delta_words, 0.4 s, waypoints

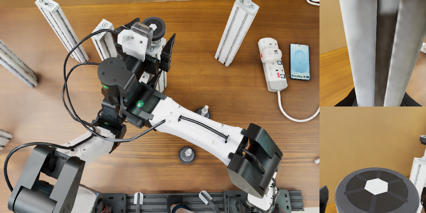R -20 550 368, 47 0 88, 88 -3 -47, 93. L -26 731 353, 56 19 81, 82 -1 -57, 30. Camera 911, -2 95 31, 100 2 0

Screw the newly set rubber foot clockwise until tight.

R left 5 up 7 near 3 ccw 3 tipleft 1 open 1 L right 0 close 17
